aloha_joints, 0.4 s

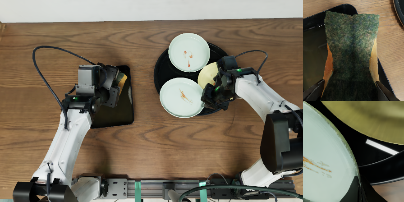R joints 8 104 66 -50 -20 33, 311 -147 55, -3 34 -94, -41 -86 -30, 3. L joints -4 77 52 -32 9 12, 340 206 142, 53 -17 -83, -30 -95 1, 49. Camera 37 44 866, 34 2 -94, 0 -100 -2
[-0.062, 1.348, 0.915, -0.563, 0.151, 0.207, 0.51, 0.139, 1.812, 1.147, -0.878, -0.355, 0.568, 0.03]

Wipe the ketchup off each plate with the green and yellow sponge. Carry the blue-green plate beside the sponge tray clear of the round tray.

[-0.223, 1.316, 0.964, -0.597, 0.217, 0.277, 0.05, 0.128, 1.708, 1.174, -0.934, -0.353, 0.535, 0.00]
